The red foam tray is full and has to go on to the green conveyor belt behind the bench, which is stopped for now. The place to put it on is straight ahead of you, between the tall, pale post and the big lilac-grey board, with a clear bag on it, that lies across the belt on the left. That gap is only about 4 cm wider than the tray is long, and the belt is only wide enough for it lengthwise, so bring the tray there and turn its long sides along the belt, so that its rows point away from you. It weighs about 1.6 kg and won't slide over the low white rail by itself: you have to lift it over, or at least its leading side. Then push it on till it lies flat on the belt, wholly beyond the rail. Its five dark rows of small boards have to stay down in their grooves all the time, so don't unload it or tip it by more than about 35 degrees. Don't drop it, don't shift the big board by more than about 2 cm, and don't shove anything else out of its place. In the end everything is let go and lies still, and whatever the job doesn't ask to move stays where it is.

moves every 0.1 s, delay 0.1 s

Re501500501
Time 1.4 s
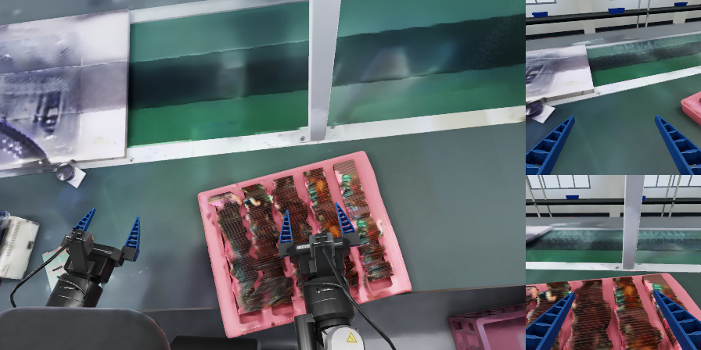C572 R504717299487526596599499514101e512671171 L395720299517528594598503481101e380671173

R499500502500498501500e505501502
R498499504500495503500e510502505
R499498506500493504500e514502508
R500499506500491504500e518502511
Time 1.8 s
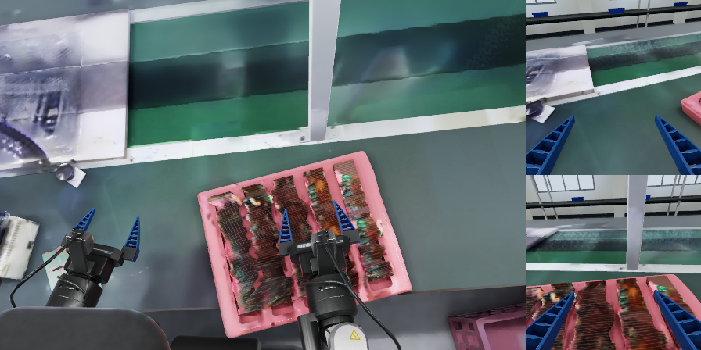C572 R503717300481526595598503519101e515672173 L395720299517528594598503481101e380671173

R501500507499489505500e521502513
R503501507496489506500e524502516
R506501507494489505500e526501518
R509501506493488505500e528499520
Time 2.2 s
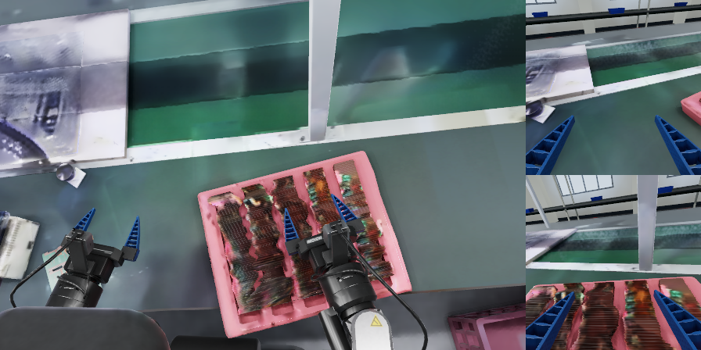C572 R503718302464527589593514533101e524672178 L395720299517528594598503481101e380671173

R514501506491489504500e529498522
R519502505488491504500e528496523
R523501505487492503500e527494524
R529500505486494502500e527492524
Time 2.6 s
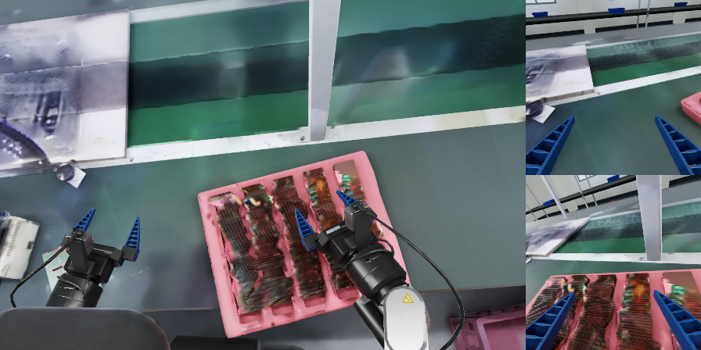C572 R508719303448537577585528544101e535671187 L395720299517528594598503481101e380671173

R532497505485497501500e526491524
R534495504484499500500e523489522
R535493503485501499500e521489522
R536491504486503499500e519488520
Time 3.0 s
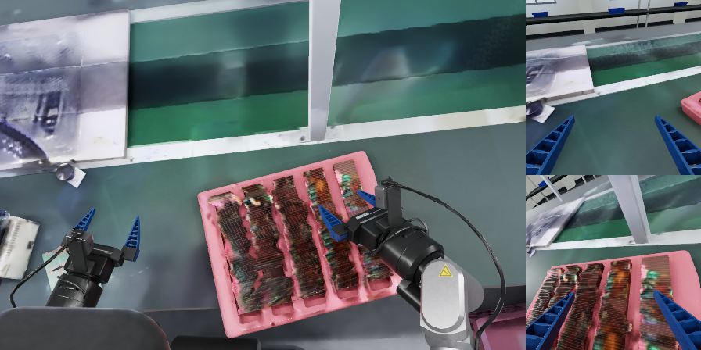C572 R520718304444553564583541538101e545667196 L395720299517528594598503481101e380671173

R533491503487503499500e516489518
R530490503489504498500e513490516
R525490503491504499500e511491512
R518492502494503499500e508493509
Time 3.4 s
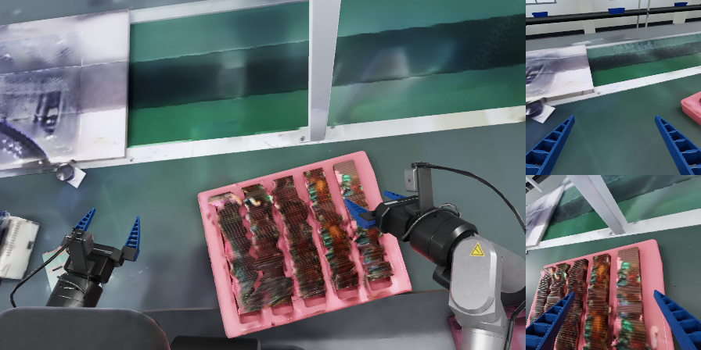C572 R533715304448565555585547525101e551663203 L395720299517528594598503481101e380671173

R511495501497502499500e504496504
R504498500e502498501
hold
hold
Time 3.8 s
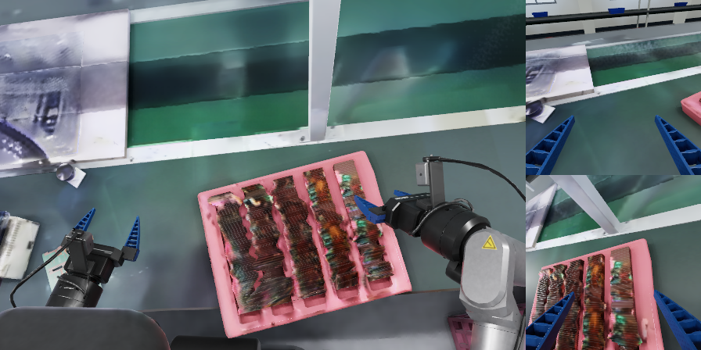C572 R537713304450568554586547522101e553661205 L395720299517528594598503481101e380671173

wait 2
R501501500 L501496504501499498500
R500501500 L503492508502498496500
R500501501 L503489511503497495500
R500502501 L504489511503497496500e494503506
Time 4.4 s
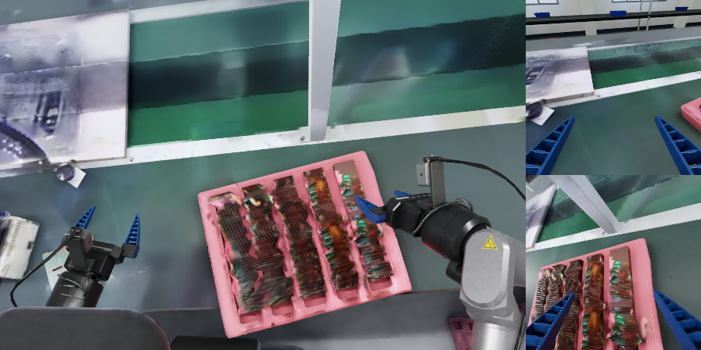C572 R537714304450568554586547521101e553661205 L395718301517526595599500483101e380672174

R500502500 L503489511502497496500e488502507
R500502500 L506490510502498495500
R500503500 L506489510502498494500e499504506
R500503500 L505489510502497494500
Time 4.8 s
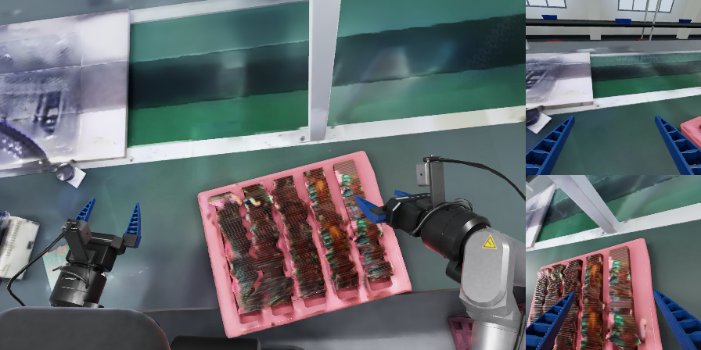C572 R537714305450568554586547521101e553661205 L397714305514522597599494487101e378673176

R500502500 L503492508502498496500
R500502501 L504492508501497495500e488502509
R500503501 L504491509501496493500e480501512
R499503500 L509489510502498495500
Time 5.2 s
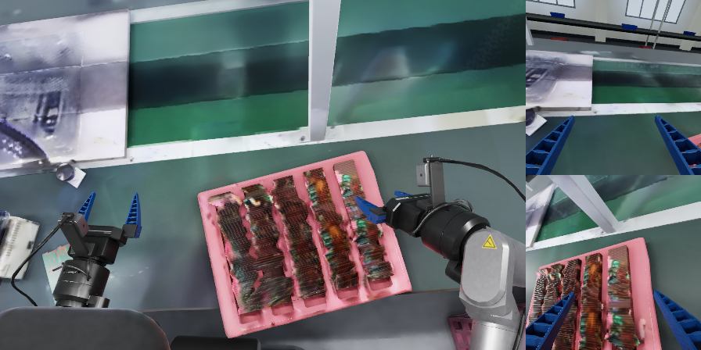C572 R537715305450568554586547521101e553662205 L397711309510520598599485493101e376674179

R500503500 L508490510501498494500
R500503500 L505493507501499496500
R500503500 L506495507500498495500
R500504500 L508495508499497492500
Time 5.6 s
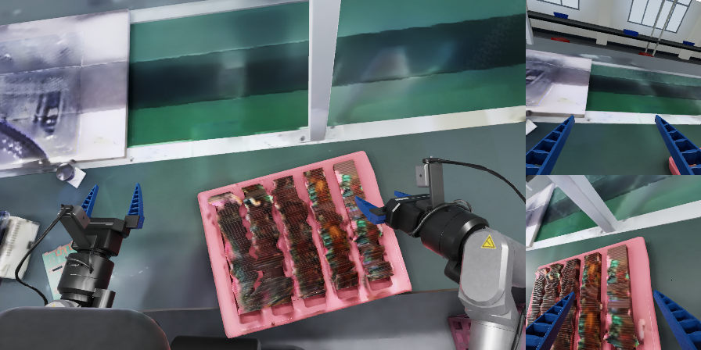C572 R537716305450568554586547521101e553662206 L400708312508518598597478496101e373675183

R500504500 L511492510499497491500
R500503501 L507494508500498494500
R500503501 L510496506499499493500
R500504500 L512499506497498491500e493503514
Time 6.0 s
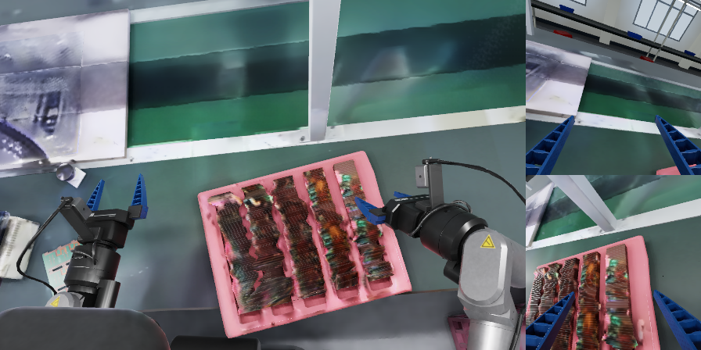C572 R537717305450568554586547521101e552662206 L403706315506519598594467500101e372677187

R500505500 L515497507496498491500e494504516
R500504500 L512498505497499494500
R500503501 L512499503497499495500
R500504501 L514503502496499494500
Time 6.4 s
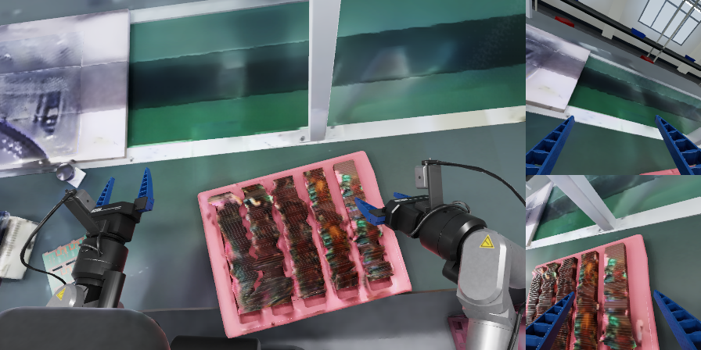C572 R538719305450568554586547521101e552663206 L407705317506523597590457505101e371679192

R500504500 L517502502496500493500
R500504500 L515503501495500493500e496502512
R500503500 L511501501497500495500e495501511
R499503500 L511502500497501497500
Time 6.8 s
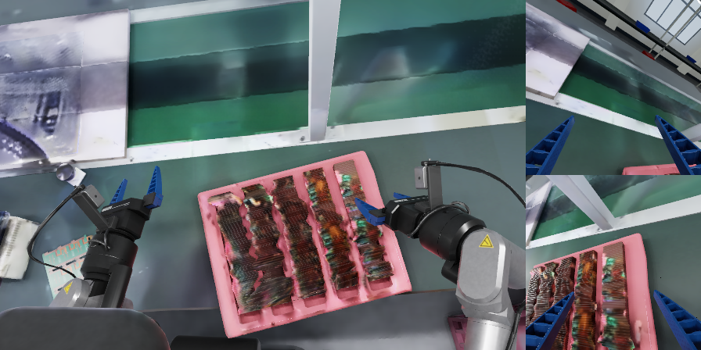C572 R538720305450568554586547521101e552663206 L413707318507529595586449509101e371680196

R500503500 L513505498495501497500
R500503500 L514504497495501496500
R500503501 L514504497495501496500
R500503501 L514505497495501497500
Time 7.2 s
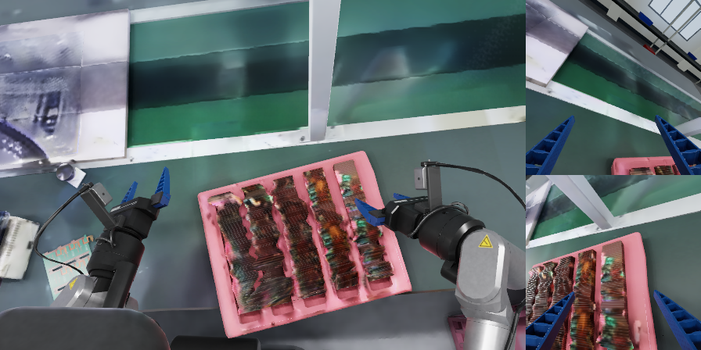C572 R538721305450568554586547521101e551663207 L418709317510535593583445512101e371680199

R500502500 L512503498496501497500
R500502500 L512503497496501497500
R499503500 L512504496495501498500
R499503500 L514505495495502498500
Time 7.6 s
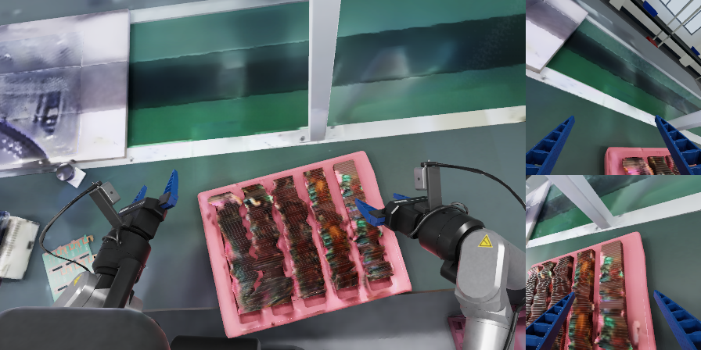C572 R538722305450568554586547521101e551664207 L423711315512542590581443515101e371681201

R500503500 L514504495495502497500
R500503501 L513505494495502497500
R500502501 L513504494496502498500
R500502500 L511504495496501499500
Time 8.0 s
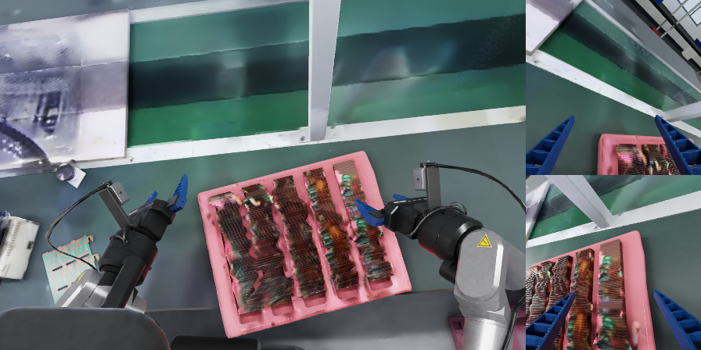C572 R538723305450568554586547521101e551664207 L428714313516548586580442517101e371681204

R500502500 L511504494496502498500
R499502500 L512504493496502498500e496500508
R499502500 L511505492495502500500e496500509
R500503500 L512505492495503500500
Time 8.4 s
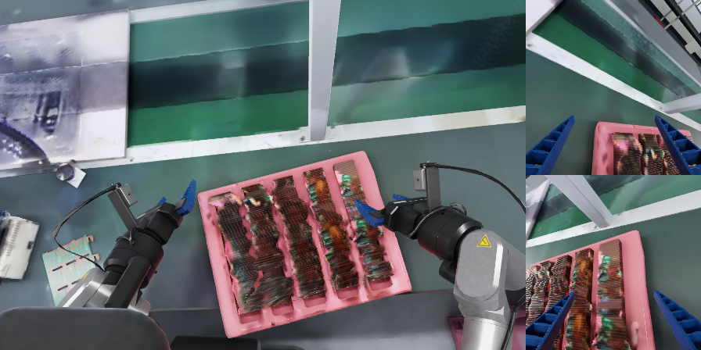C572 R538723305450568554586547521101e551664207 L432716310519553583579442520101e371682206

R500503500 L511505492495503499500
R500502501 L511505492495503499500
R500502501 L510504492496502499500
R499502500 L509504491496502500500
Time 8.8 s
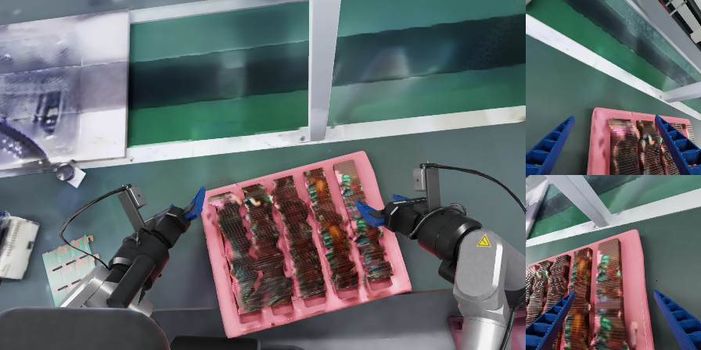C572 R538724305450568554586547521101e551664208 L437718307522559578579442521101e372682208

R499502500 L510505490495503500500
R500503500 L511504490495503500500
R500503500 L510504490496503500500
R500502500 L511504490496503500500
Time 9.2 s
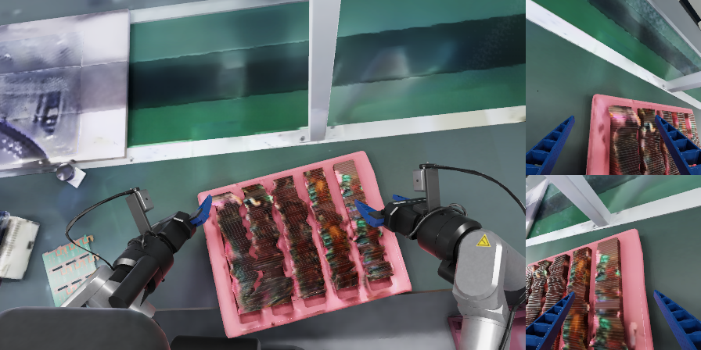C572 R538725305450568554586547521101e550665208 L440720302525564573580444522101e372682210

R500502500 L510505490495503500500
R499502500 L509503492496502499500e499500508
R499502501 L508503491496502500500
R500502501 L506504489496503501500
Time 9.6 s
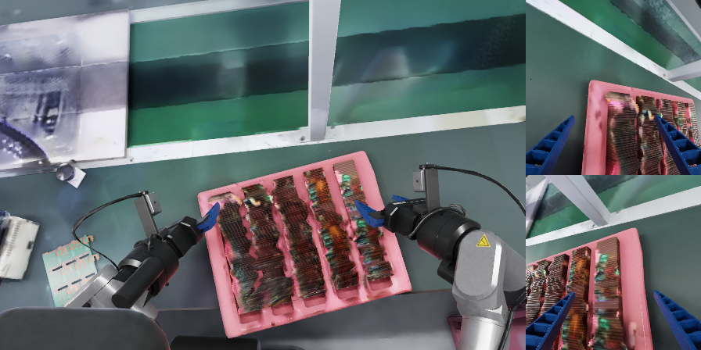C572 R538726305450568554586547521101e550665208 L444722298527569567580445523101e372682212

R500502500 L506504490496503501500
R499502500 L506504491496503501500
R499502500 L506503492497503501500
L505502492497502501500
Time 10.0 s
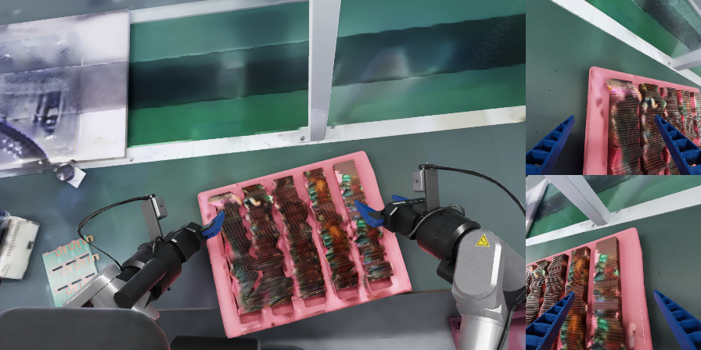C572 R538726305450568554586547521101e550665208 L446724294529573562582448523101e372682213

R500502500 L505502492497502500500
L506501494
L504502494498502500500
L503502494e497499506
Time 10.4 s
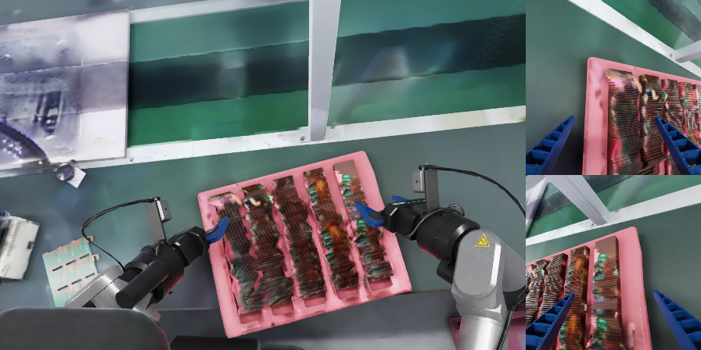C572 R538726305450568554586547521101e550665208 L448725291530575559583449522101e373682214

R500501500 L502501496499501501500
R500502500 L501502496498502502500
L502501496
L502501496
